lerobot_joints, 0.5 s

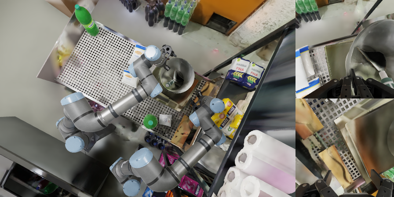R joints 74 -55 66 -108 -81 -170, 780 -283 212, 16 12 -98, 40 90 18, 87. L joints 69 -52 51 -106 -96 -13, 812 55 292, 23 -20 -95, -17 -97 17, 5. Camera 493 -39 1333, 6 5 -100, 58 -81 -1
{"right_j1.pos": 74.5, "right_j2.pos": -55.3, "right_j3.pos": 65.6, "right_j4.pos": -107.7, "right_j5.pos": -81.0, "right_j6.pos": -170.5, "right_grip.pos": 100, "left_j1.pos": 69.2, "left_j2.pos": -52.0, "left_j3.pos": 51.4, "left_j4.pos": -106.1, "left_j5.pos": -96.2, "left_j6.pos": -13.2, "left_grip.pos": 6}

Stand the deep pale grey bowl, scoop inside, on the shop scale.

{"right_j1.pos": 74.5, "right_j2.pos": -55.3, "right_j3.pos": 65.6, "right_j4.pos": -107.7, "right_j5.pos": -81.0, "right_j6.pos": -170.5, "right_grip.pos": 100, "left_j1.pos": 69.1, "left_j2.pos": -51.9, "left_j3.pos": 54.9, "left_j4.pos": -109.7, "left_j5.pos": -96.2, "left_j6.pos": -13.3, "left_grip.pos": 0}
